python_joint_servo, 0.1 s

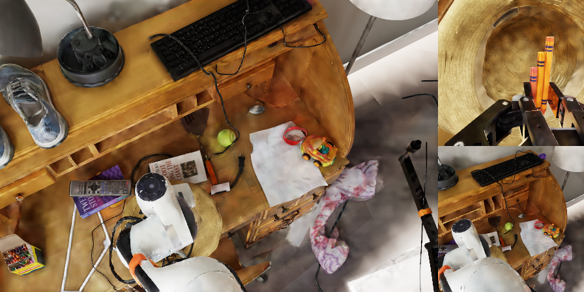R joints -23 18 9 -117 -2 136 52, 581 -146 170, 0 0 -100, 91 42 0, 20. Camera 255 -60 1403, 30 -27 -91, -66 -75 0
arm.servo_j([-0.393, 0.306, 0.150, -2.037, -0.038, 2.365, 0.912])
arm.gripper.move(0.020)

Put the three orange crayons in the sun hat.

arm.servo_j([-0.387, 0.385, 0.144, -2.042, -0.054, 2.446, 0.921])
arm.gripper.move(0.000)
